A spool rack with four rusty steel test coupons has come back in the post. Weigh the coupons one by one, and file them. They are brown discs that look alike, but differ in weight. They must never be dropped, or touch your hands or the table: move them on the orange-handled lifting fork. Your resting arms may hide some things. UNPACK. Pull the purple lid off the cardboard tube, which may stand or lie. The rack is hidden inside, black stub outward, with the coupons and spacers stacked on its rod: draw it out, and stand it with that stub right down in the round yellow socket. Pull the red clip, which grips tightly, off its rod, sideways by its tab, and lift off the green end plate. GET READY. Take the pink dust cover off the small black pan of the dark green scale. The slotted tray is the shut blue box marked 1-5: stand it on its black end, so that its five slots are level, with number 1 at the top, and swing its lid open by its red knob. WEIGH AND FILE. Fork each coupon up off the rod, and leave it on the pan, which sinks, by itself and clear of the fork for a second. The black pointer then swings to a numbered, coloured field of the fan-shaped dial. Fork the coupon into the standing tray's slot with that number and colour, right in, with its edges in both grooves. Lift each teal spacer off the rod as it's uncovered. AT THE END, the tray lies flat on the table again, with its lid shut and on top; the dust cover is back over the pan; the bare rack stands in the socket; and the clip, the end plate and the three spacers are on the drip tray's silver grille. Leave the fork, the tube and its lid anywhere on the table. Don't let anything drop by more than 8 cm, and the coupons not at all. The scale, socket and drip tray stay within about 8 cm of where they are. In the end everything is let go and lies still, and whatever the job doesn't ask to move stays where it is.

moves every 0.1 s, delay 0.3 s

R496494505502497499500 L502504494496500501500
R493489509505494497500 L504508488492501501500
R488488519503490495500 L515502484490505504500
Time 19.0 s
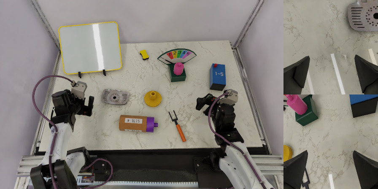C560 R576711365504533594592536483087 L423716367514559579596511475087

R484485527503487493500 L526492482489509506500
R482482533502485492494 L536479486492513508500
R481475536504485492494 L537469492496514509500
R483470534507486494495 L532471494498512508500
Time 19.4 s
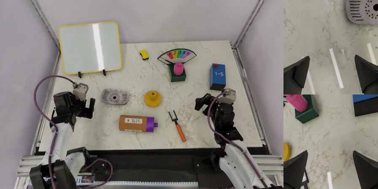C560 R574714366501536593593534486087 L425720363514566574596510472087

R483469535507485494490 L532476492497512507490
R482473535505484493490 L533478491496511506490
R482476535504484493493 L534478493496511505493
R482477536503484493489 L537480494496512505494
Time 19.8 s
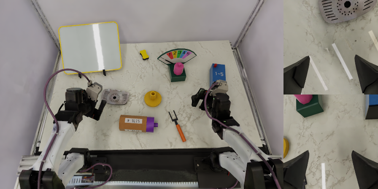C560 R570715374491543590596527497080 L438714360522571566588515455086

R482478537503484492490 L537483493495512505494
R482479536502484493492 L537484492495512505495
R482482535501484492490 L539484492495512505493
R482484532500484493491 L540484492496512505494
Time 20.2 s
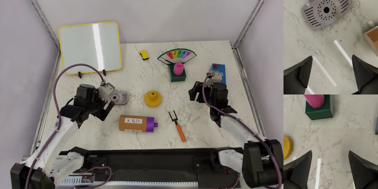C560 R564712384480546587597520512062 L452709357528577558577518438073

R483486530499485493493 L539485492496512505500
R484486529499485493491 L540486491496513505493
R483487528499485493492 L541487491495513505494
R483487526499485494494 L539488491495513504495
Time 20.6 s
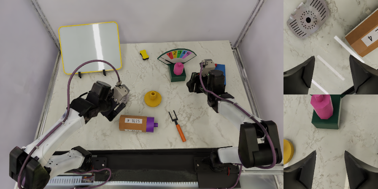C560 R560709394472549582596514524053 L465707353533582547564518425066

R483488525499485494500 L541490490495513505493
R482488524499485494500 L541491489494514505494
R482489522499486494500 L540492489495514505500
R481489522499486495500 L541494489494515505494
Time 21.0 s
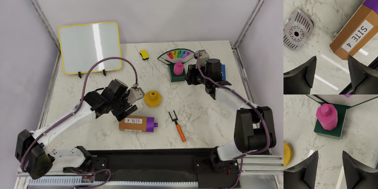C560 R557707402467553578594510533045 L476705351534586538551517416059

R480489520498486495500 L541496487494516505494
R481489519498487495500 L540496487494516505495
R481488521500487496500 L543498486494517504500
R481487521501487496500 L543500485493518504500
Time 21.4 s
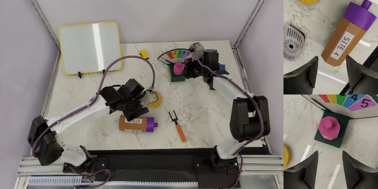C560 R554706411461557573590506544045 L490705348533590527536514408049

R481487521502487496500 L541501486493517504500
R483492519502490497500 L542505486493518504500
R484496515502492499500 L541508486494519504500
R486500512501494500500 L540509486494519503500
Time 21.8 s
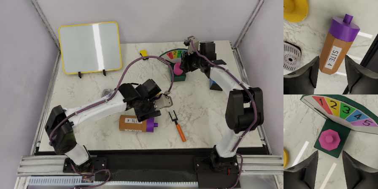C560 R551704417458559569586503551045 L501707345531593518523511403048

R488498508501495500500 L536513489495517502500
R489493506502496500500 L530515491495514501500
R490489503503496501500 L524515494496512500500
R490488503503496501500 L521512495497510499500
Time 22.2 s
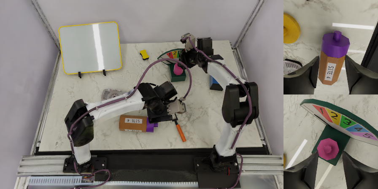C560 R549705422456560566584501555045 L514711343528595509507507400048

R490488503503496501500 L521508496498509498500
R491488503503497501500 L519501497499507496500
R492489503503497501500 L515500497499506496500
R494494502 L511500497499504497500
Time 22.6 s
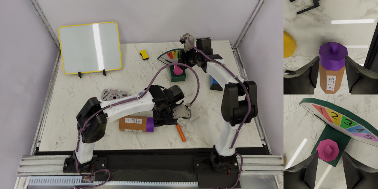C560 R549706422455561566583501556045 L518718342525597502498503400048

R497497501 L508502497498503498500
L506505496498503499500
L505507495497503499500
L504508495497503500500
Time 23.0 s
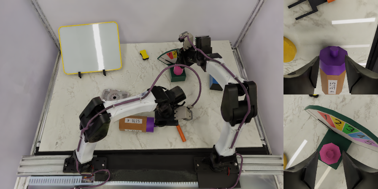C560 R547703423453559566582500558045 L520720342525597502495503400048

L503508494497503500500
L502508494497503500500
L502506494497503500500
L503504495497503499500
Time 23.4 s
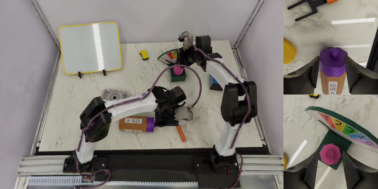C560 R546703423453558566581500558045 L520721342525597501495503400048

L503503495498502499500
L503503495498502499500
L502503496
L502503496
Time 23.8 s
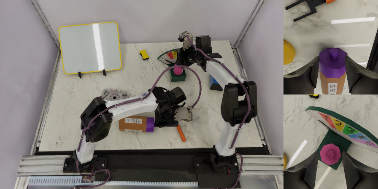C560 R546703423453558566581500558045 L520722342524597500494502400048

L501502497
L501501498
hold
hold
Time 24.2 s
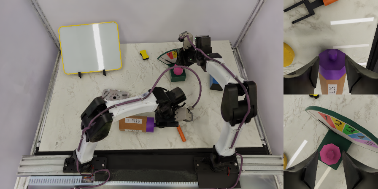C560 R546703423453558566581500558045 L521722341525597499493501400048

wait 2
R500502497499497500500 L502501502501500499500
R501504495499493500500 L505503504501500498500
R500507494499487500500 L503509506
R501509494499483500500 L500514507
R505508502502484500500 L498519506501500499500
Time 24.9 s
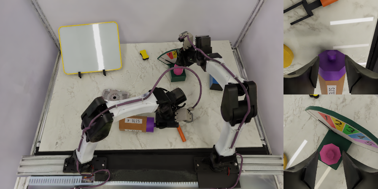C560 R546703423452558566581500559045 L521723340525597498493500400048

R510507510505488500500 L498519506
R511510507503493500500 L498515505
R508512502501496500500 L498510506
R505511499 L498506506501499499500
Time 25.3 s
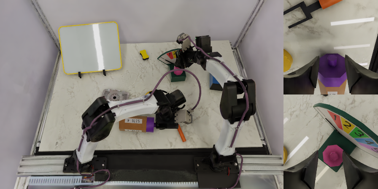C560 R545705422444558558572500569045 L521727340525597498491501400048

R504510497500498501500 L498503506
R505513496 L498502506500498499500
R505517494497499501500 L497503505
R504515494497499501500 L497502504
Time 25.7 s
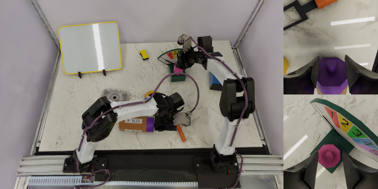C560 R546708424442558557569498572045 L520731340526597498491501400048

R503510496 L498501503
R502506496 L499500503500499500500
R502505496 L498500503
R503505496 L498500503
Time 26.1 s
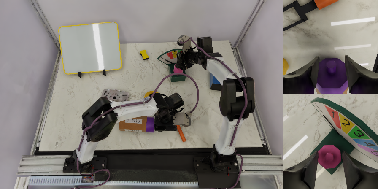C560 R546709424441558556568499573045 L520732340526597498491501400048

R504505497 L498500504
R505505497 L498500504
R504505497 L498500503
R503505496 L498499503
R503505497 L498499503
R502506497 L499499503
R501505497 L499499503
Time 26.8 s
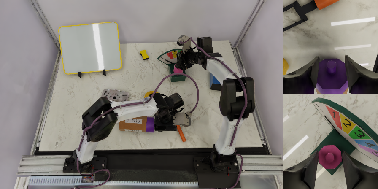C560 R546709423440558556568500573045 L520732340526597498491501400048

R500504497
R500502499
hold
hold
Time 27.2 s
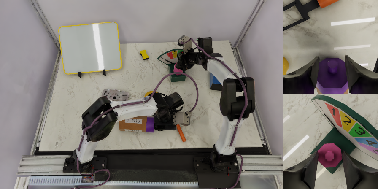C560 R546710423440558555568501573045 L520732341526597499491501400048

hold
R500499500501500500460 L500499499500500500460
R500499500501500500460 L500500499500500500460
R500499500501500500467 L500500499500500500464
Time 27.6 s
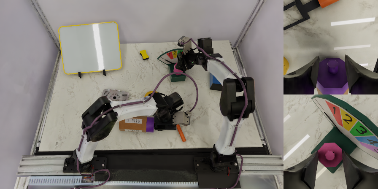C560 R546711422440559555568501573045 L520732341526597499492501400048

R500499501501500500486 L500499500500500501492
R500499501501500500485
R500499501501500500485
hold
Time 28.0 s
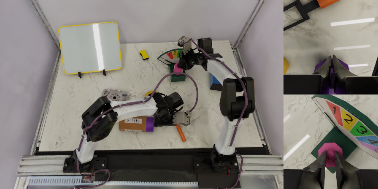C560 R546711422440559555568501573016 L520732341526597498491500400000

hold
hold
hold
hold
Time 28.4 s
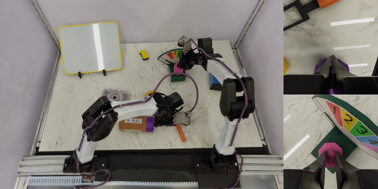C560 R546711422440558555568501573016 L520732341526597498491500400000

hold
R500496500 L501498498500498501500
R501493500501500500490 L502495497499497502500
R501487496 L509495496499497502500
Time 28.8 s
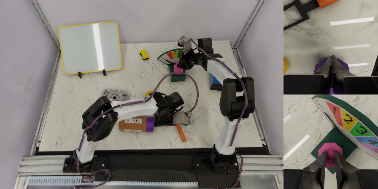C560 R546711423440558555568501573016 L520732341525597498491500400000

R501482493 L516496497499497501500
R501467492 L519498497501498501500
R501452492 L519499496
R501447493 L514499497
